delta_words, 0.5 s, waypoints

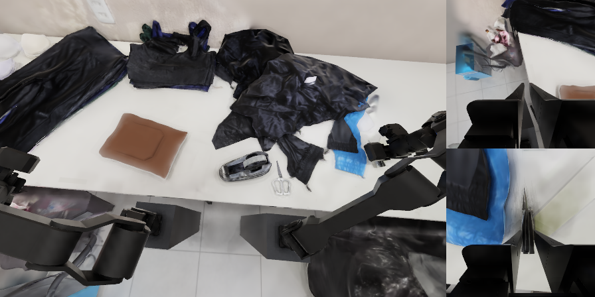R 592 638 217, 2 100 1, 100 -2 10, 17. L -492 438 56, -48 87 14, 28 0 96, 9. Camera 667, 1 93 36, 100 -1 0

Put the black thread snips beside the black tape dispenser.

R left 1 up 59 near 1 tipaway 0 close 7 L right 0 open 1
